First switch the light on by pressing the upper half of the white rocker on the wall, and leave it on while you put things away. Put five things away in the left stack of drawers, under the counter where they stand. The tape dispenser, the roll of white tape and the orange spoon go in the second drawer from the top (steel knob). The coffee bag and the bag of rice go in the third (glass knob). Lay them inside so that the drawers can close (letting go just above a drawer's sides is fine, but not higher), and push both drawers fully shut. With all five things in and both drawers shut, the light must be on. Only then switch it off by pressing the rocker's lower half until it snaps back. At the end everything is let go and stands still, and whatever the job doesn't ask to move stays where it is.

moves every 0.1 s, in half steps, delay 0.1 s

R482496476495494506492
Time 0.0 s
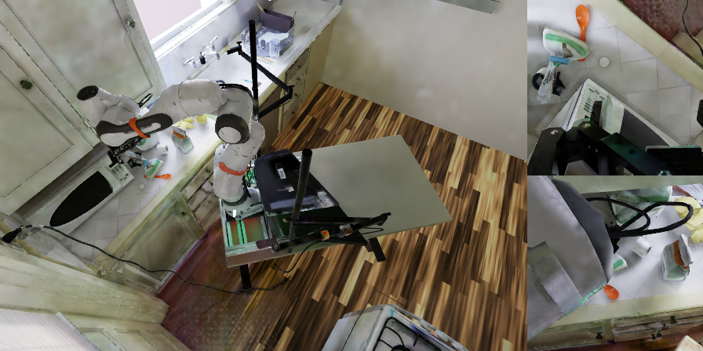C558 R349728416488599502507503400088e477653405

R462494451491490513492
R446490429489484518493
R454494439490486516500
R453494437490484516491
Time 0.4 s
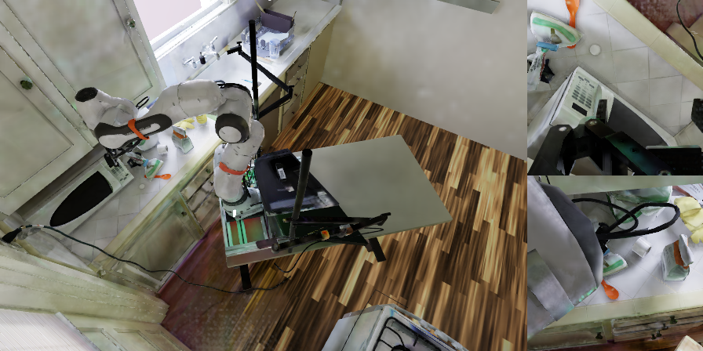C558 R344727409481598498511500401080e476653405

R450492434489482518491
R445490423488480521492
R458492440488484516500
R457492436489484518492
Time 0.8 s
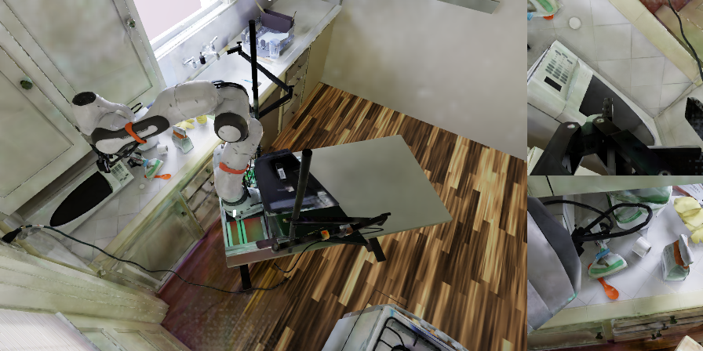C558 R337726399474596492519497402071e474652406

R456490432489484520491
R450488421488482523492
R461492437490486516500
R463492434490486516491
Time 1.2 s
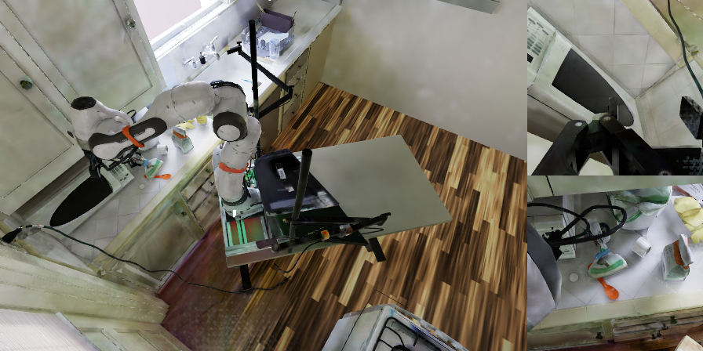C558 R330724389466593485526494404062e472652406

R460490431489484518491
R454486420488482523493
R463490436491486518500
R467490433491486519491
